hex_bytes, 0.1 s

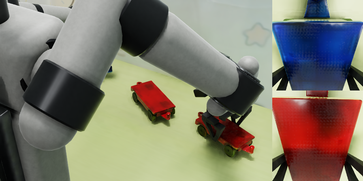R 248 757 844, 3 100 -4, 78 0 63, 84. L -179 761 1166, -6 100 4, -6 3 -100, 84. Camera 792, 0 59 81, 100 0 0

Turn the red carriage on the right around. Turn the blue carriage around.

8008008008008008002EE8067FC7F18008008002FE
